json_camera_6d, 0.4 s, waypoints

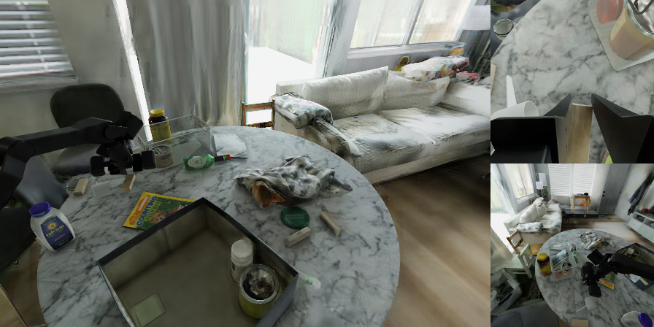R -394 30 834, -17 45 88, 96 -14 26, 20. Camera 562, 1 -82 -57
{"arm": {"position": [-0.394, 0.030, 0.834], "rotation": [-0.236, -0.882, 0.409, 0.957, -0.137, 0.257], "gripper": 0.020}}

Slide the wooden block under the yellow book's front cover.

{"arm": {"position": [-0.389, 0.045, 0.841], "rotation": [-0.234, -0.884, 0.406, 0.956, -0.133, 0.261], "gripper": 0.012}}
